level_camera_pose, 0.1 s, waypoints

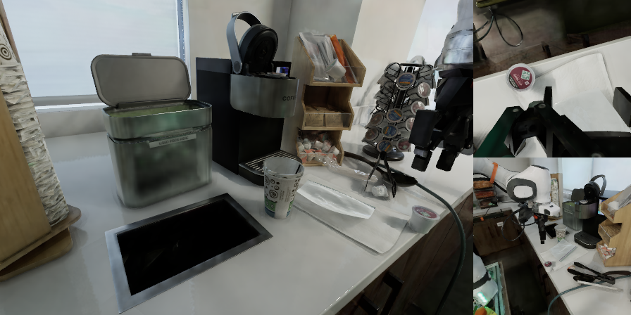R 363 171 372, -8 99 -11, -95 -11 -31, 66. Camera 340, 2 41 91, 100 -5 0
R591543343492599489405489469066

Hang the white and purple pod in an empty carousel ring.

R604552351507596472404499471066
